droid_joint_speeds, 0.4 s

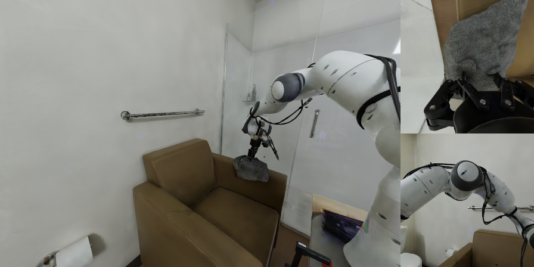R joints -33 52 -16 -88 30 141 -63, 503 -521 0, 13 -1 -99, 2 100 -1, 66. Camera 194 455 396, 64 -74 -21, -75 -66 2

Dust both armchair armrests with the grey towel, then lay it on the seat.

[-0.01, 0.21, 0.11, 0.39, 0.09, 0.01, 0.08, 0.67]
